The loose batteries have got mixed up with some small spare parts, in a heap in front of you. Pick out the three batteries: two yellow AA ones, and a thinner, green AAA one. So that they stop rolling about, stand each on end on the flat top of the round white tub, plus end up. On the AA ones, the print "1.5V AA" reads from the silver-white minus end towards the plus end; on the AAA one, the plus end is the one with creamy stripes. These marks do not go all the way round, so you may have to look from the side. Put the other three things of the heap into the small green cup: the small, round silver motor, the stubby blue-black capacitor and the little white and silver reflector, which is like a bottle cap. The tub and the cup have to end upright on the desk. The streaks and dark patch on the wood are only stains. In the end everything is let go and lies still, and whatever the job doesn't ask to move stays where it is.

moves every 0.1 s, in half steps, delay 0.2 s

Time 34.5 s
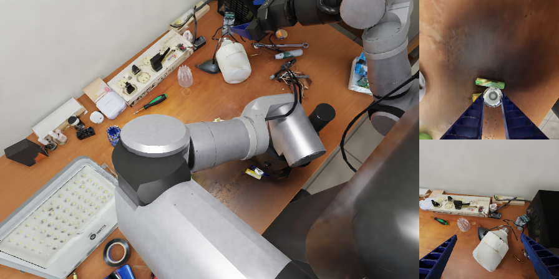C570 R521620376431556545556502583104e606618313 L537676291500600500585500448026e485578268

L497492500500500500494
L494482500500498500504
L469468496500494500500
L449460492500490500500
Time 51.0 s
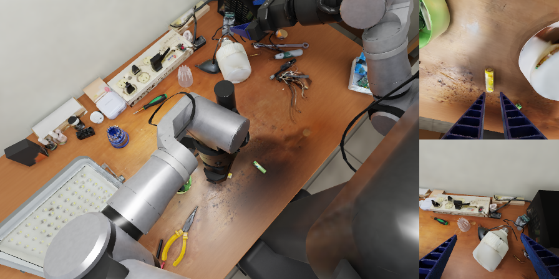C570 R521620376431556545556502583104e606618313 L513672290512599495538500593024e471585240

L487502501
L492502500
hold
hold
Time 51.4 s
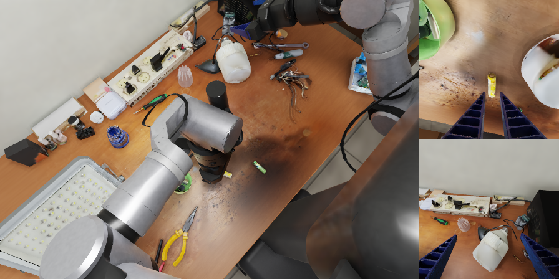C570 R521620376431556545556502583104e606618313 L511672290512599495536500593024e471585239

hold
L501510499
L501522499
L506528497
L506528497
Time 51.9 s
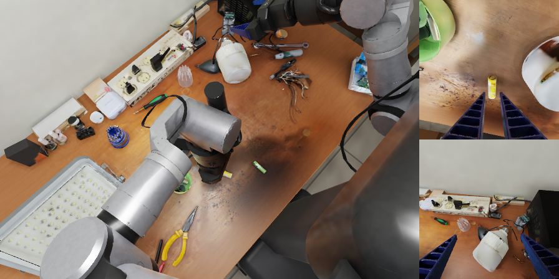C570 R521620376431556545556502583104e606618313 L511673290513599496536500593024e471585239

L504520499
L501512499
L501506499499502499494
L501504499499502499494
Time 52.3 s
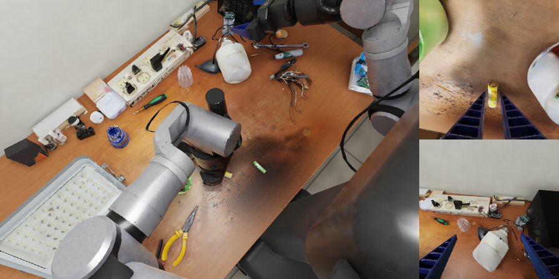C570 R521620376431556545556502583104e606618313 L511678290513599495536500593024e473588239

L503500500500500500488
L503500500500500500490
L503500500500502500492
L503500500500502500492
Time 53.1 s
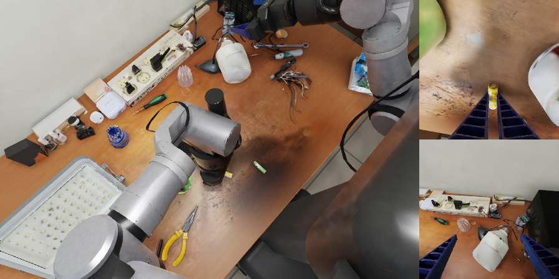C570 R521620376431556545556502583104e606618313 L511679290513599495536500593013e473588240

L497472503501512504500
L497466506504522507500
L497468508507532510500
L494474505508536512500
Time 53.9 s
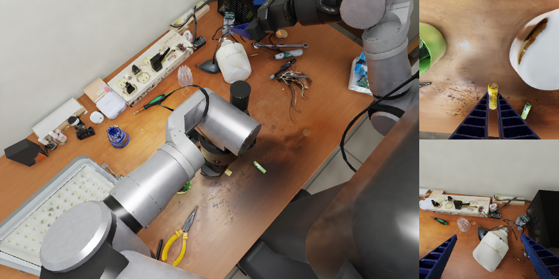C570 R521620376431556545556502583104e606618313 L511670292501600499563500577013e471583243

L495474510516534515500e495494491
L498476510518532513500
L497476511521532514500
L495476513522530512500
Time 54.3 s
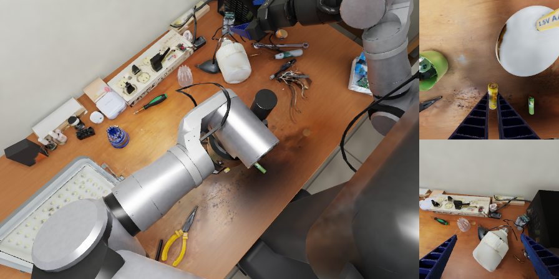C570 R521620376431556545556502583104e606618313 L510665294492599511581500559013e470580243

L498476513524530511500
L497478514526530511500
L498480513528528510500
L498482510528526510500
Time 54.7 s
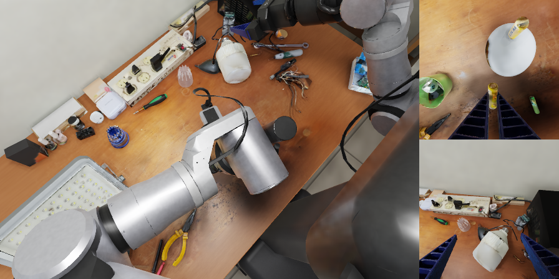C570 R521620376431556545556502583104e606618313 L509660298487594531592500539013e467578239

L498484513529524508500
L497486514530522505500
L497488514530520505500
L495490515532520506500e501508428
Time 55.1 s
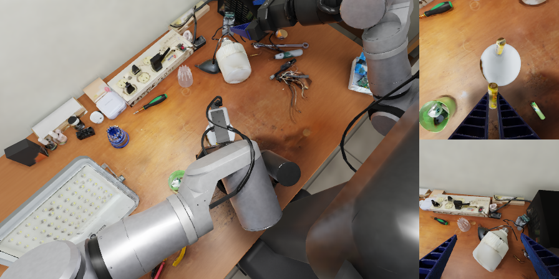C570 R521620376431556545556502583104e606618313 L508655302489584553598500521013e465577229

L497494514532518503500e506512424
L491498514531516501500
L489498518534514501500
L487502518534512501500
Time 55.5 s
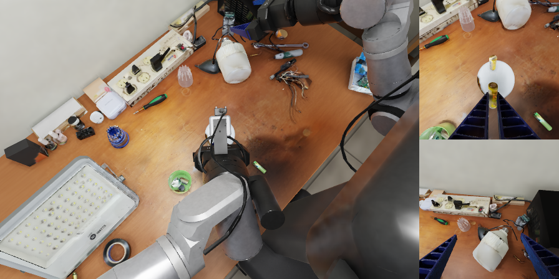C570 R521620376431556545556502583104e606618313 L507653306496568574600500506013e465578215

L487508515535512500500
L484508515535512500500
L484512512531508498500
L487512507518504499500
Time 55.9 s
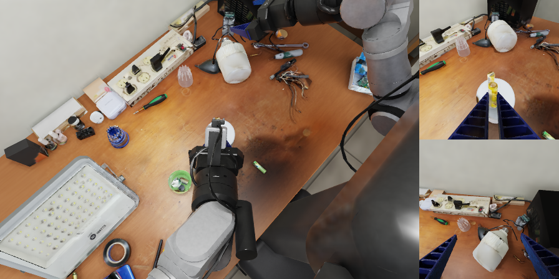C570 R521620376431556545556502583104e606618313 L507651311505544589600499494013e470583203

L488510505516502499500e545540469
L493506507516504499500e538534479
L492514500507500499500
L489512502510500499500
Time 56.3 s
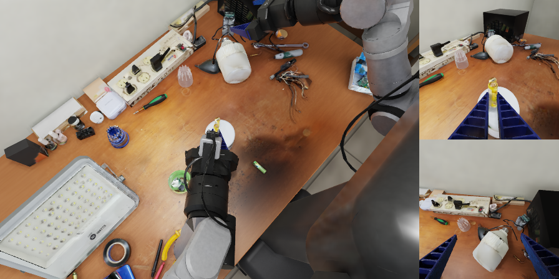C570 R521620376431556545556502583104e606618313 L506652313511529595599499489013e479591196

L494508508516504499500
L495516507515504502500
L497510506511502500500
L499512501507502499500
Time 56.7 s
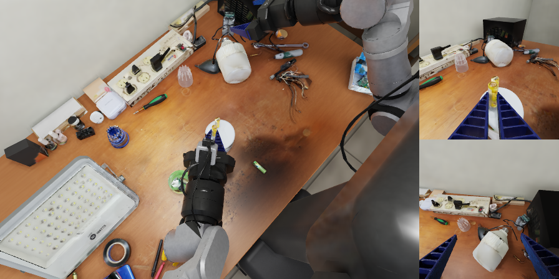C570 R521620376431556545556502583104e606618313 L505654314512520597599499488013e480594198

L497512503506502500500
L497512503
L496506501
L497500500
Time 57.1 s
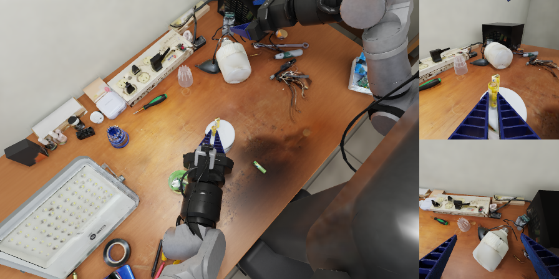C570 R521620376431556545556502583104e606618313 L504656315514515598599499486013e480596202

hold
hold
L500504500
L500508500
Re529494528 L500510500
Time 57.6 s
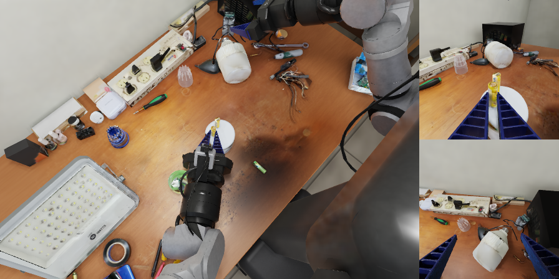C570 R521620376431556545556502583104e606618313 L504657315514515598599500486014e480596202

Re537490537 L500506500
L500504500499500501514
L499504499497500500510
L499500499499500499506
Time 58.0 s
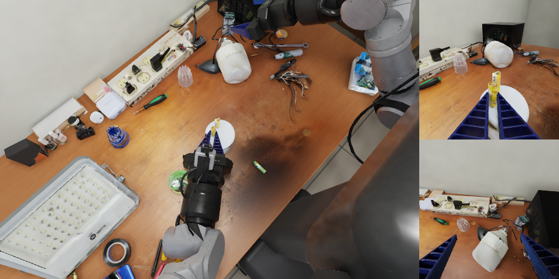C570 R521620376431556545556502583104e609617316 L504658315514514598599500486015e480597203

hold
hold
hold
R502502487496500496500 L498496491
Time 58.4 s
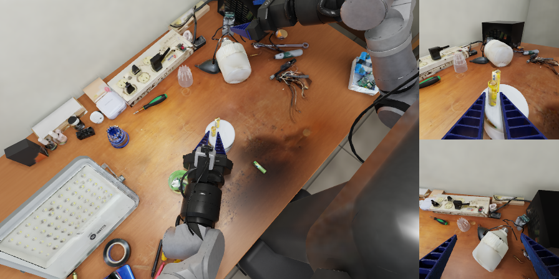C570 R521620376431556546556502583104e609617317 L504658315514515598599499486023e480596203

R505502476495500491500 L496492481
R506500456491500484500e494488544 L489476464
R510504437485502478500e484482559 L483462453
R505500455494500484500 L487470466
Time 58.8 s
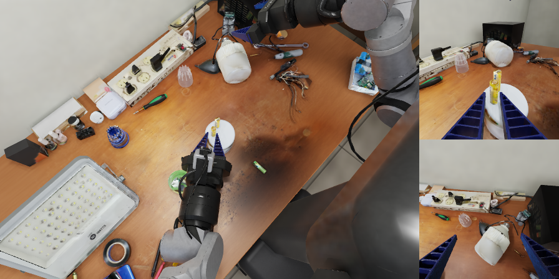C570 R522621372434561543557503582104e608617319 L503656312514515598599500486023e479594201

R503502459493498487500 L484468471
R510510449489500483500e490472563 L473458465
R507508439488502481500e520416648 L465454459
R506504468495500486500 L481470477
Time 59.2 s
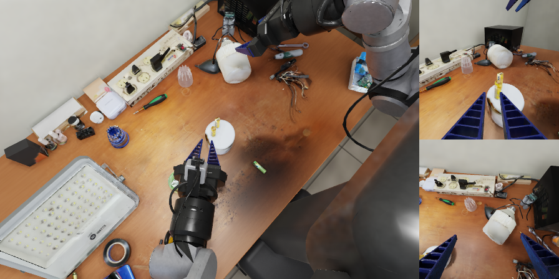C570 R524623362443573538558503581104e606613328 L499649305514515598599500486023e476586195

R510510469496498484500e499424593 L477476475
R510518449489500483500e485414590 L466470463
R512518445492500480500 L454468453
R506510465496500487500 L474478469
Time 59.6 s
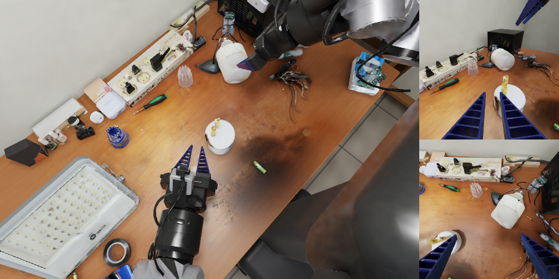C570 R526625352452582532559503580104e607600348 L493642298514515598599499486023e473577190

R507514466493500487500 L471484469
R512524451489502483500e459456527 L462478459
R511526444491502481500e450456522 L447480448
R506516465495500488500 L466488466
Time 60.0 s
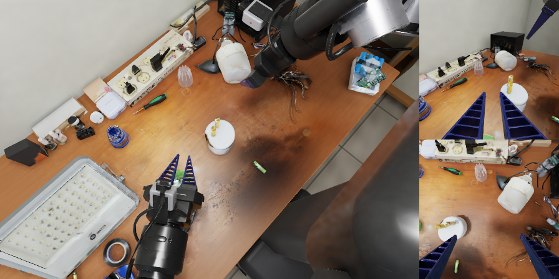C570 R528629341462589526560502580104e600589357 L486637291514515598599499486023e471568187

R506520462493500490460 L466494466
R509530448489504485460 L461490457
R512534440489504483460e455494493 L447492448
R511536444491504484460e459494491 L462496462
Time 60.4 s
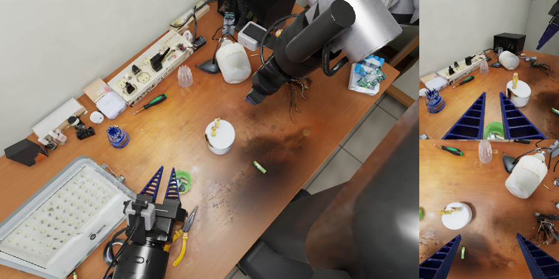C570 R530634331471593521561502579081e592585359 L478634282514514598599499486023e471562185

R509540445489502485461 L473500473
R511544444489502485477 L481500479
R512546445491504487492 L488500487
R512550448491506487500e474498489 L496502496
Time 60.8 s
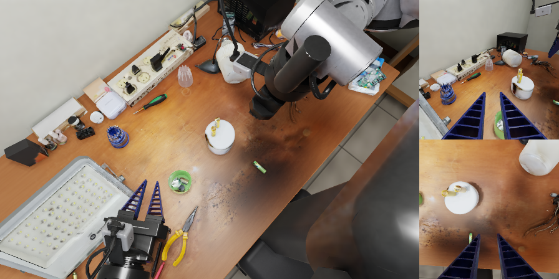C570 R532642319482597513563501578026e585586356 L471632275514515598599499486023e471558184

R510552449491506487500e472490493
R509552459495504488500
R509556456493504490500
R510556458492506491500
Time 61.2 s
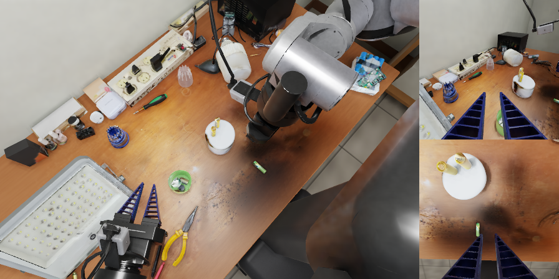C570 R534652308491599507566501575021e580588352 L470632274514515598599500486023e471558184

R508534476495504494500e483488499
R505530485497502494500e480480505
R500534492500502497500
R503536483499504496500
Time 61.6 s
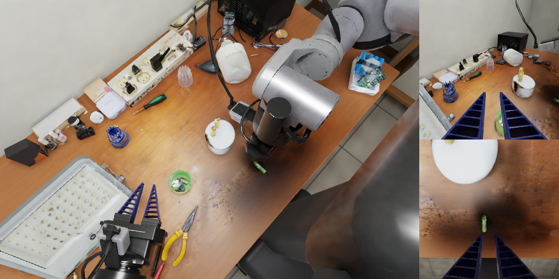C570 R536661300497600501568501574021e577591349 L470633274514515598599500486023e471558184

R505528485499504496500
R503522489497502497500e492498497
R502518493e493494501
R500514500
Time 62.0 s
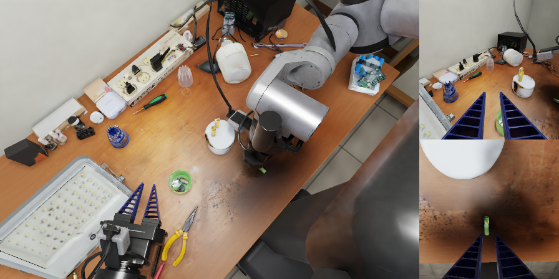C570 R536667297500600500569500573021e575591347 L470633274514515598599500486023e471558184

R499512499501502499500
R500512497
R500514497499502499500
R500514497
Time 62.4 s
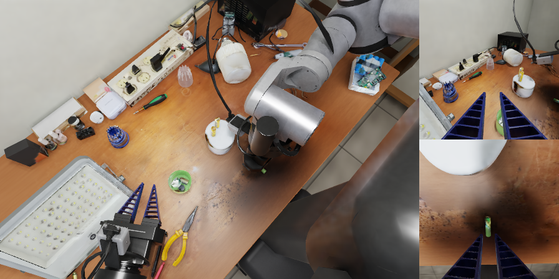C570 R537670296501600500569500572021e575591347 L470633274514515598599500486023e471558184

R501510499
R501506499
hold
hold
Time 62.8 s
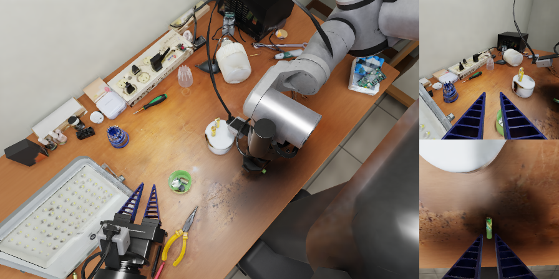C570 R537672295501600499570500572021e575592346 L470633274514515598599500486023e471558184

hold
R501516501
R501530501500498500500
R504530502
R501524501
R500514500
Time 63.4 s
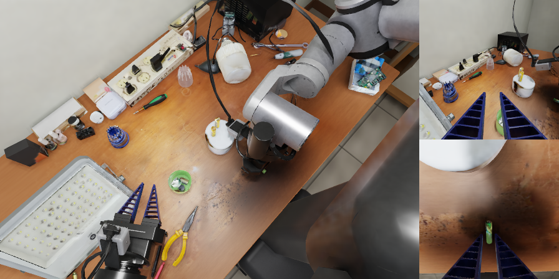C570 R537676295501600499569500572021e575593345 L470633274514515598599500486023e471558184

R500508500
R500504500500500500494
R501502501500500500494
R500500500500500500490
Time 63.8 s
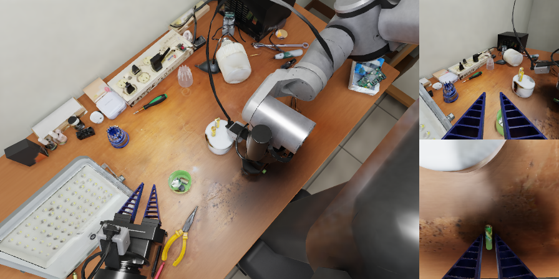C570 R537679295501600499569500572020e576594345 L470633274514515598599500486023e471558184

R500500500500500500491
R501500501500500500493
R501500501500500500494
R500500500500500500495
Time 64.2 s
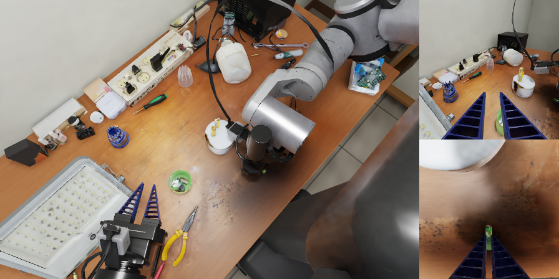C570 R537679295501600499569500572010e576594345 L470633274514515598599500486023e471558184

R500500500500500500495
R500492503500498500504
R500484506500496500500
R495472521503486503500
R492466535504478504500
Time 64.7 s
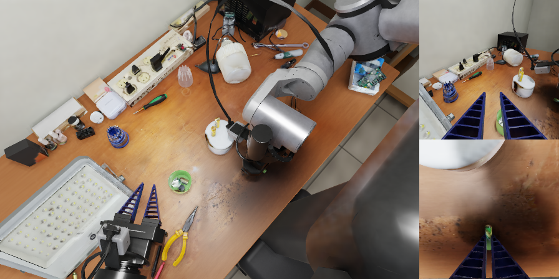C570 R537678295501600499568500573009e576594345 L470633274514515598599500486023e471558184

R488468552508472509500
R485472560509466513500
R483476562511466517500
R483476562511470520500e538476535
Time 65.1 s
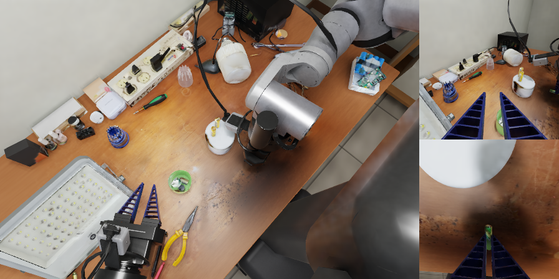C570 R536672303497600502554500584009e577589350 L470633274514515598599500486023e471558184

R484476556512472525500e551480535
R482476552510476529500
R485478546509476530500
R485480546509480530500
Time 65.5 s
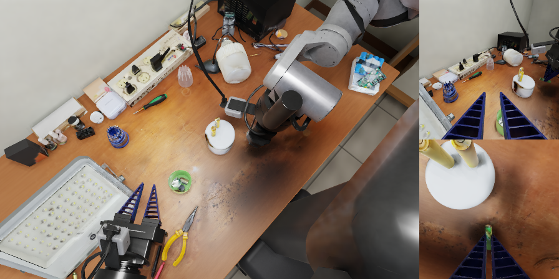C570 R532667316479597508535499594009e585583358 L470633274514515598599500486023e471558184

R486480540507482531500
R483480538507484534500
R483482532507486534500
R482484528504488534500
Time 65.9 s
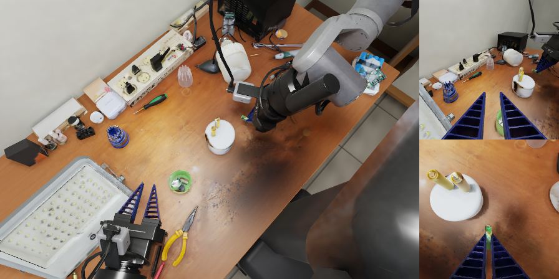C570 R527663326454588510521500598009e599578363 L470633274514515598599500486023e471558184

R478484520503490535500
R475484517503492535500
R474488502503494535500
R476490492504494537500e558548463
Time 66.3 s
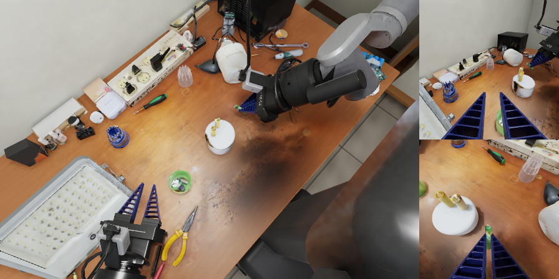C570 R521658331431572508512500599009e613578363 L470633274514515598599500486023e471558184

R481496477501494537500e561560449
R487500474501498537500
R490502471500498535500
R493504471500498535500
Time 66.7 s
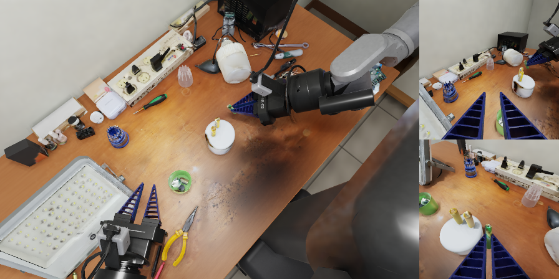C570 R515655329413549506506499600009e625587355 L470633274514515598599500486023e471558184

R494504479502500531500
R503512489501502518500
R503510492501502516500
R498502489501500518500
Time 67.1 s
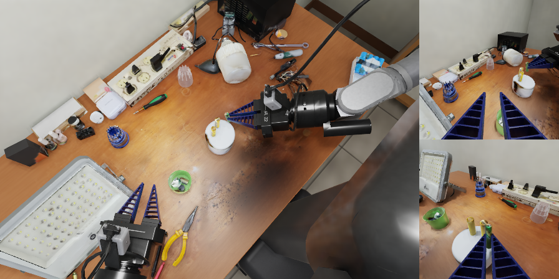C570 R513654322404526504504500600010e634599340 L470633274514515598599500486023e471558184

R499508487499500517500
R498508491501500516500
R496508490502500514500
R496506490501500513500
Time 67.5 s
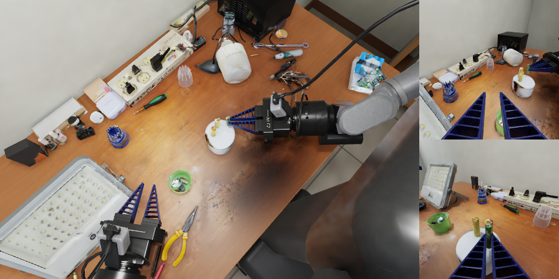C570 R513655320401514504504501600010e634602335 L470633274514515598599500486023e471558184

R496508493501498510500
R497510497501498507500
R497508500
R497504500
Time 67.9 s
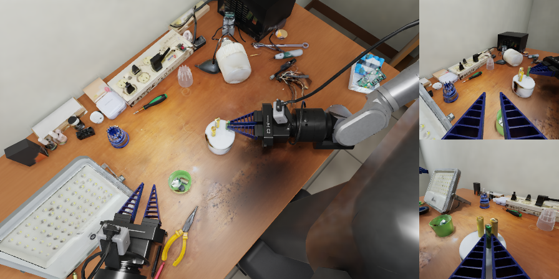C570 R513656318400505503503500600010e630605335 L470633274514515598599500486023e471558184

hold
hold
R499496501
R499496501
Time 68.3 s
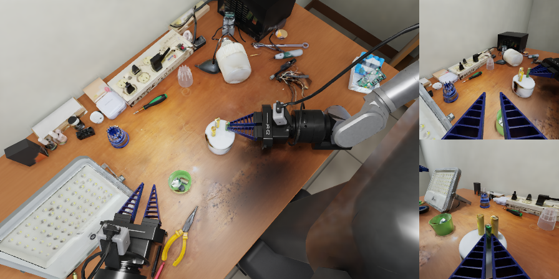C570 R513657318400505503503500600010e629605335 L470633274514515598599500486023e471558184

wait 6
R500508500
R500514500
R501514499
R500508500
R500504500500500497514
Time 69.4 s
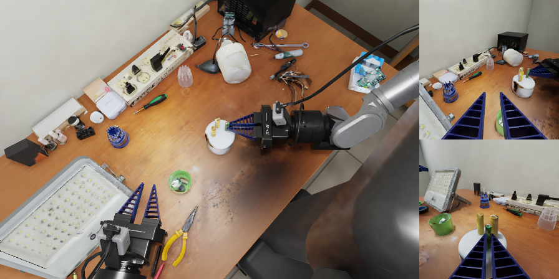C570 R513658318400504503503500600010e628606335 L470633274514515598599500486023e471558184

R500504500500500497510
R503504500500502500506
R503504500
R501504499
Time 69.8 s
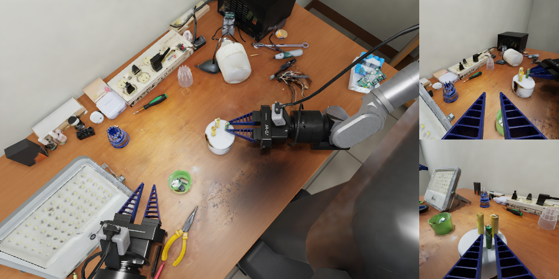C570 R512658318400504503503500600020e628606335 L470633274514515598599500486023e471558184

hold
R510498499
R518494499
R534476499
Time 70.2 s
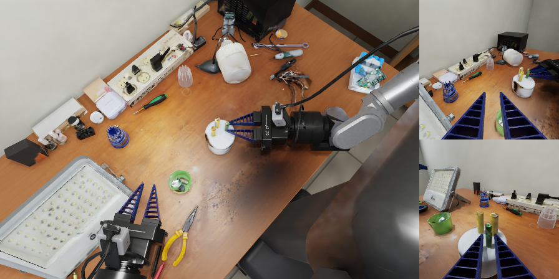C570 R513659318400504504504500600020e628606334 L470633274514515598599500486023e471558184

R544460497
R552446498
R557436499
R547452498
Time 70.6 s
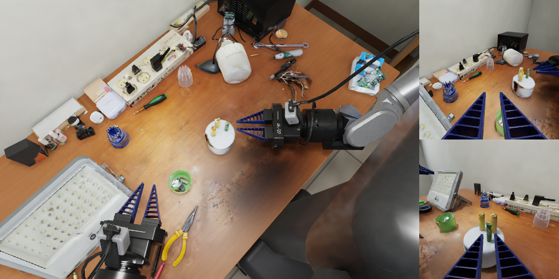C570 R520653317400505504504499600020e635601336 L470633274514515598599500486023e471558184

R534470499
R517488498
R504496499
hold
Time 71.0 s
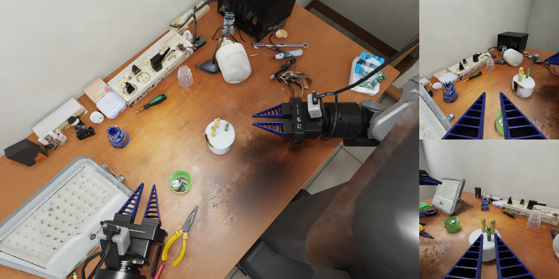C570 R529645317400505504504500600020e643594339 L470633274514515598599500486023e471558184

hold
hold
hold
hold
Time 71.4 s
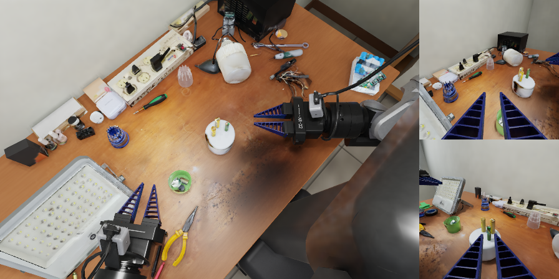C570 R529645317400505504504500600020e643594339 L470633274514515598599500486023e471558184

hold
hold
hold
hold
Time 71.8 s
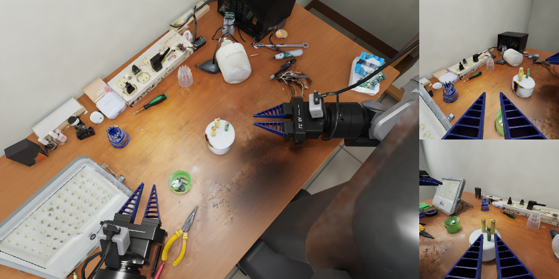C570 R529645317400505504504500600020e643594339 L470633274514515598599500486023e471558184

hold
hold
hold
